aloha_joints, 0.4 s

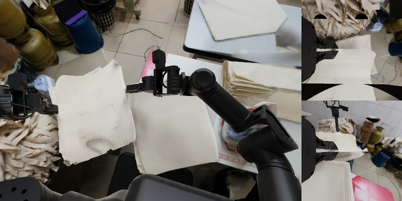R joints -63 -13 68 -80 -133 43 -36, 409 221 133, -3 75 -66, 36 -61 -71, 9. L joints -69 120 -82 -114 142 54 43, 231 538 91, 9 5 -99, 50 -87 0, 9. Camera 153 48 751, 35 9 -93, 26 -97 0
[-1.212, 2.088, -1.424, -1.982, 2.470, 0.944, 0.759, 0.08, -1.101, -0.230, 1.184, -1.392, -2.320, 0.753, -0.623, 0.08]

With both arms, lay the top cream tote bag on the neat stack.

[-1.231, 2.058, -1.516, -1.866, 2.294, 0.957, 0.582, 0.00, -1.068, -0.117, 1.225, -1.248, -2.223, 0.733, -0.476, 0.00]
